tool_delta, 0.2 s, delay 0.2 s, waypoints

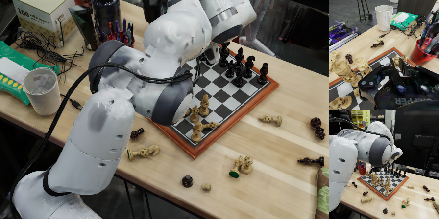R -58 1063 938, -82 56 -13, -15 1 99, 20. Camera 1156, -1 81 59, 100 1 0

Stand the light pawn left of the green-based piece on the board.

R495501508500506499480
